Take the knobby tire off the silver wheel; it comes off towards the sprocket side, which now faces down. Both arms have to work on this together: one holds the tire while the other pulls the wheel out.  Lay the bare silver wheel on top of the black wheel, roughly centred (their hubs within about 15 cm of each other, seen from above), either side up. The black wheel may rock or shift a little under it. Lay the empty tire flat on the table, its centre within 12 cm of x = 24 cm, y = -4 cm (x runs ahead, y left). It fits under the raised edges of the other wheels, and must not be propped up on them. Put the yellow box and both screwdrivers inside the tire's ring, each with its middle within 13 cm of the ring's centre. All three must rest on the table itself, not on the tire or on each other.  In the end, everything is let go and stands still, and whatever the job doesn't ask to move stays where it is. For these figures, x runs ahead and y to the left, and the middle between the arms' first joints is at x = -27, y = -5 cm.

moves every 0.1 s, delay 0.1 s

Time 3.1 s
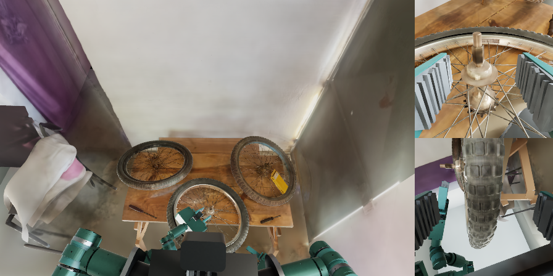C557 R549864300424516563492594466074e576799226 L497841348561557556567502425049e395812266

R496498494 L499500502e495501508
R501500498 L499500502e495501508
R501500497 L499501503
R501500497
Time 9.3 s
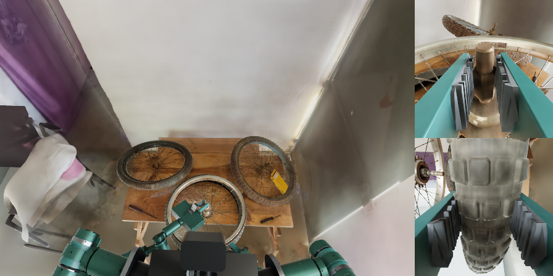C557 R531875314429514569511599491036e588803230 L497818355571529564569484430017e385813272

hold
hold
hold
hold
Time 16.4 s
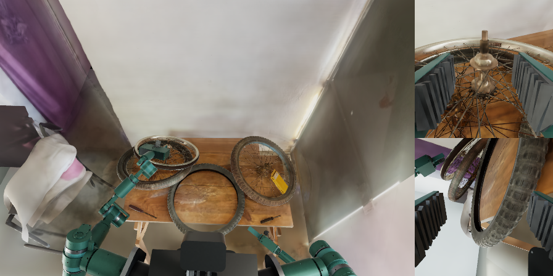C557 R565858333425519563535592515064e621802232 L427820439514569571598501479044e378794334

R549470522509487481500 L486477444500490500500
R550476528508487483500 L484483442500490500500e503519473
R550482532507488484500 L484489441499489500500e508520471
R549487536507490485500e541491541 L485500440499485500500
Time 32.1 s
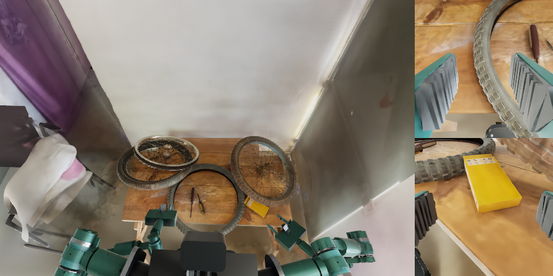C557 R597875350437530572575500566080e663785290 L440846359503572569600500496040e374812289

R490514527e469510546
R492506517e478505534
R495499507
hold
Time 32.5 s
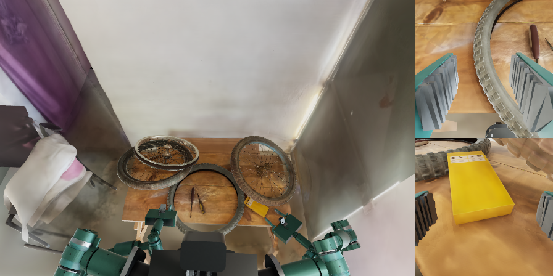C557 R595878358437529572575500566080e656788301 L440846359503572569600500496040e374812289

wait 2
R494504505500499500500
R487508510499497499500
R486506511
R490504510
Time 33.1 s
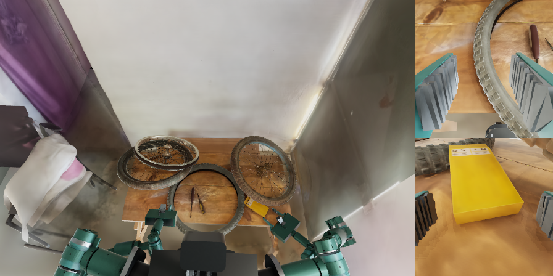C557 R592881359436531570574500568080e652789305 L440846359503572569600500496040e374812289

R491503509
R491503508
R491504508
R491504508
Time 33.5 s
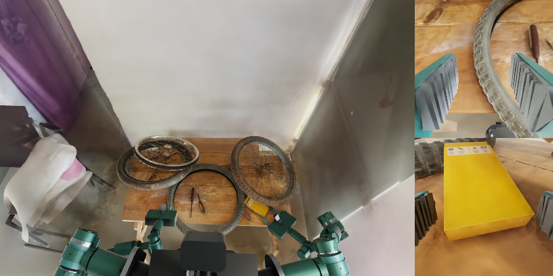C557 R588883364436532570574499568080e646790311 L440846359503572569600500496040e374812289

R495502504500499501460
R499500501500499501460
R500500500500499501460
R500500500500500501460
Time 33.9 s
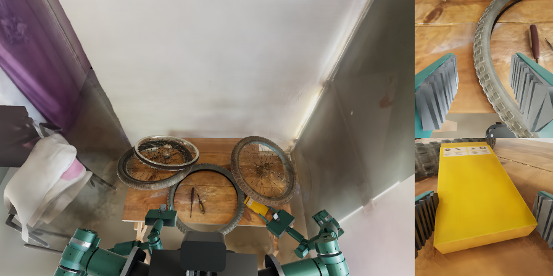C557 R587883365436531570574500568072e643790313 L440846359503572569600500496040e374812289

R500500500500500501460
hold
hold
R501497491499500499490
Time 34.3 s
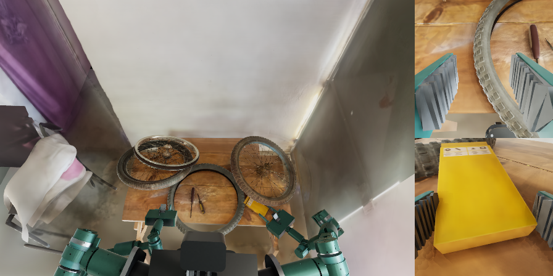C557 R587883365436531570574500567072e644790313 L440846359503572569600500496040e374812289

R502495482
R503493480498500498490
R501491478497500498490
R500488478497501498490
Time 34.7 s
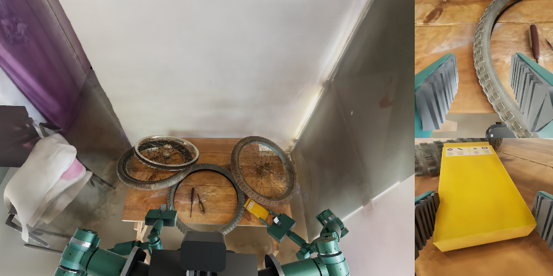C557 R586881356437535569573499568071e648787313 L440846359503572569600500496040e374812289

R499487479498501498490
R500492489
R501498498
hold
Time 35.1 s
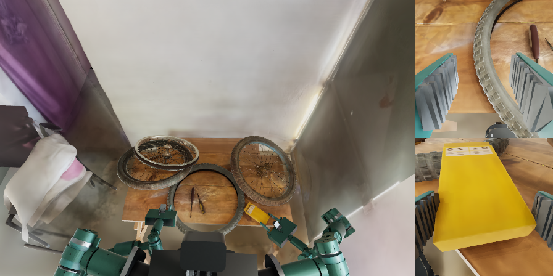C557 R585877351437538568574499568071e653783314 L440846359503572569600500496040e374812289

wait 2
R488487499499504499490
R477475499498509498490
R460475503498511498490
R447479506498512498490
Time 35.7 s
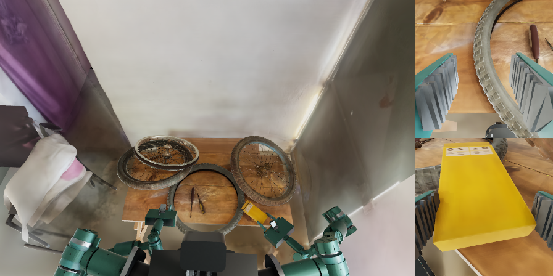C557 R576870351447541574580497559071e650784315 L440846359503572569600500496040e374812289

R439489508498511499490
R437498510499509499490
R436501512499508500490
R437502514498509500490
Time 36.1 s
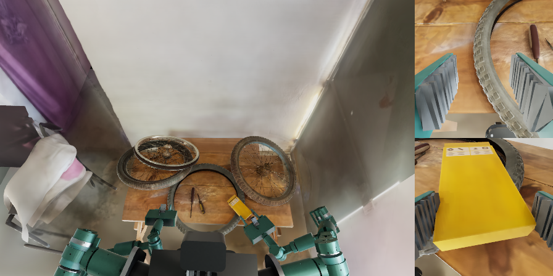C557 R553867356457543580587497548071e636792316 L440846359503572569600500496040e374812289

R440503521498508499490
R442505527499506499490e445516495
R445508535500505500490e446511495
R450510539499505500490
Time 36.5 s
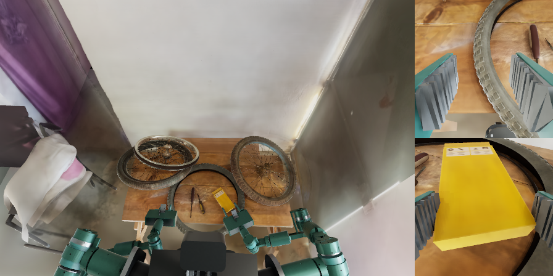C557 R528869368467545583592495539070e612799316 L440846359503572569600500496040e374812289

R458512533499504500490
R466514528500503500490
R481519514
R494525503
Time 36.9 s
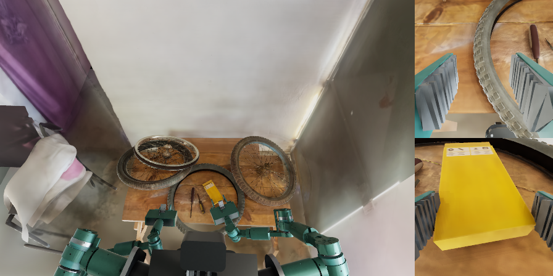C557 R513875382472546585594495534070e592800316 L440846359503572569600500496040e374812289

R498520500
R500514500
R498506500
R498501499
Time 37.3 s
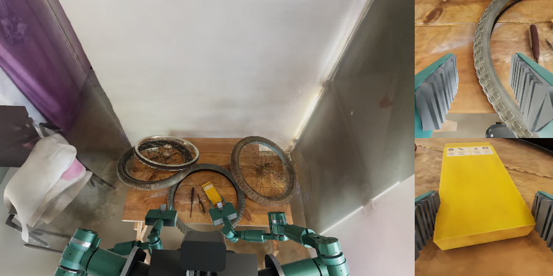C557 R512883382472546584594496534070e585801312 L440846359503572569600500496040e374812289

hold
hold
R501500500500500500514
R501500500500500500511
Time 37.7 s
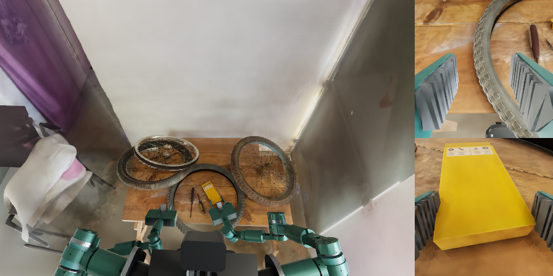C557 R512883382472545585594496533072e586801313 L440846359503572569600500496040e374812289

R503484491500500500508
R507469483
R518460475
R528455469
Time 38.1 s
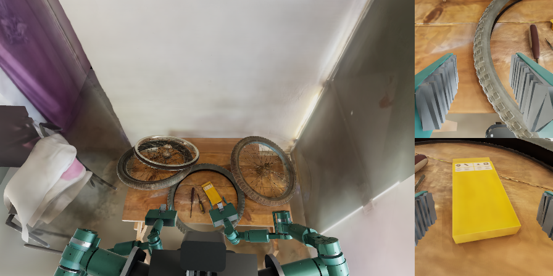C557 R514873377472545585594495533081e594801314 L440846359503572569600500496040e374812289

R534456467
R537459467
R533466472e536499495
R527472476e528500493
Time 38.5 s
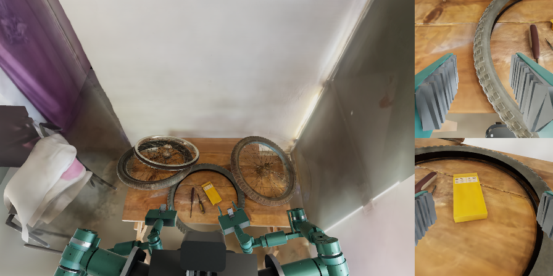C557 R527854363472545585594496533081e611800316 L440846359503572569600500496040e374812289

R515486487
R504498497
hold
hold
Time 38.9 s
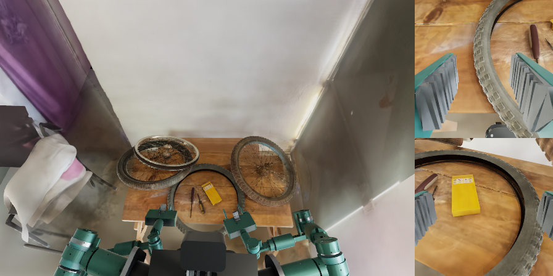C557 R532849358472545585594496533081e617800315 L440846359503572569600500496040e374812289

hold
hold
hold
hold
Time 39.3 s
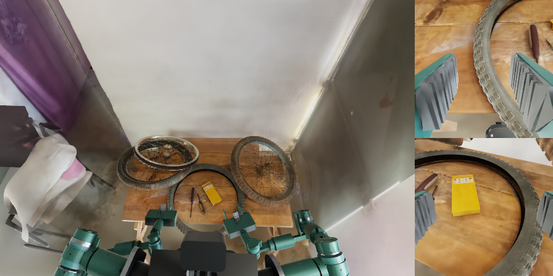C557 R532849358472545585594496533081e617800315 L440846359503572569600500496040e374812289

hold
hold
hold
hold
